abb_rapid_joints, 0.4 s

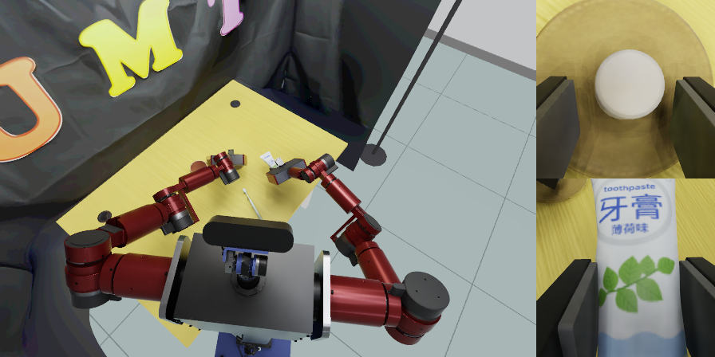R joints 158 -104 31 36 -136 49 7, 575 -31 119, 54 42 -73, 62 -78 0, 32. L joints -137 -110 144 -24 -4 48 -61, 649 179 27, 51 -5 -86, 9 -99 10, 40. Camera -141 -43 1209, 52 3 -85, 10 -99 2
T_ROB_R: MoveAbsJ [158.4,-104.0,30.5,36.2,-135.5,49.0,6.7], vmax, fine, tool0;
T_ROB_R: g_MoveTo 31.8;
T_ROB_L: MoveAbsJ [-137.0,-110.4,143.6,-24.4,-4.2,48.2,-60.8], vmax, fine, tool0;
T_ROB_L: g_MoveTo 40.4;

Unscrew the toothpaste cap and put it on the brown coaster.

T_ROB_R: MoveAbsJ [158.4,-102.8,30.9,37.3,-135.0,49.5,6.0], vmax, fine, tool0;
T_ROB_R: g_MoveTo 26.4;
T_ROB_L: MoveAbsJ [-136.9,-109.6,143.5,-27.6,-4.4,50.6,-60.5], vmax, fine, tool0;
T_ROB_L: g_MoveTo 38.8;
